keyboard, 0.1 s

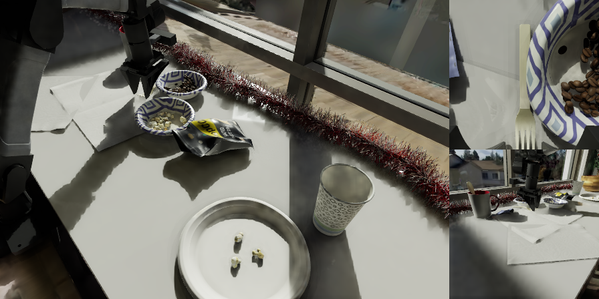R -228 455 735, 6 99 11, 86 0 -50, 44. Camera 476, 2 67 74, 100 -3 0

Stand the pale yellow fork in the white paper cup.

> x5
